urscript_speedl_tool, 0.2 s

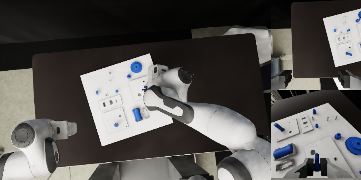R 55 1188 125, -49 87 -10, 4 13 99, 11. L -323 993 -55, -2 100 1, 100 2 7, 78. Camera 1285, 0 99 10, 100 0 0

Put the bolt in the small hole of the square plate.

speedl(in_tool([0.061, -0.090, 0.018, -0.31, -0.79, 0.64]), a=5) # right
rq_move(255) # right
speedl(in_tool([0.000, 0.000, 0.000, 0.00, 0.00, 0.00]), a=5) # left
rq_move(0) # left
